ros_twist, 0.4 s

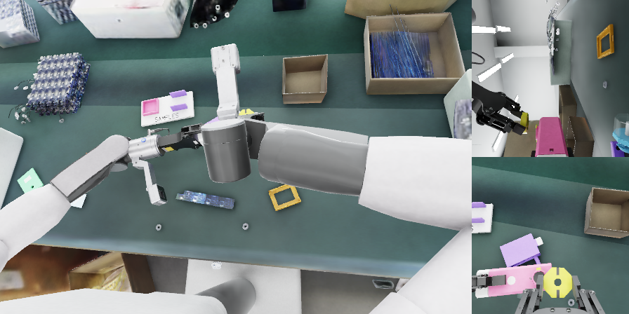R 438 -107 192, 58 5 -81, 9 -100 0, 38. L 430 -14 130, 22 -98 1, 1 -1 -100, 40. Camera 152 -204 737, 33 19 -92, 6 -98 -18

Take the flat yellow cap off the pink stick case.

right_twist: {linear: {x: -0.018, y: -0.093, z: -0.056}, angular: {x: 0.05, y: -0.02, z: -0.40}}
right_gripper: {position: 0.025}
left_twist: {linear: {x: 0.000, y: 0.000, z: 0.000}, angular: {x: 0.00, y: 0.00, z: 0.00}}
left_gripper: {position: 0.028}
